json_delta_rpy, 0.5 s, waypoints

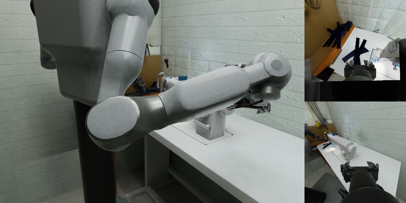R 292 -446 207, 74 33 -59, 40 -92 -1, 89. L 530 231 113, 54 -2 -84, 5 -100 5, 57. Camera -482 -644 483, 75 58 -31, 61 -79 0

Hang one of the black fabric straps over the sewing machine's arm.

{"left": {"position": {"x": 39.9, "y": 4.0, "z": -62.3}, "rotation": {"roll": 2.1, "pitch": 17.9, "yaw": 4.9}, "grip": 0.59}}
